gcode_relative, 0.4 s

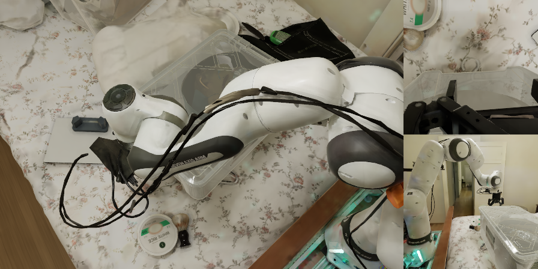R 560 342 220, 1 0 -100, 99 10 1, 87. Camera 186 427 1069, 35 -29 -89, -64 -77 -1

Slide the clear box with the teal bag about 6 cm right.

G91 G1 X-1.7 Y-11.3 Z0.3 A0.0 B0.0 C0.0 S87.6
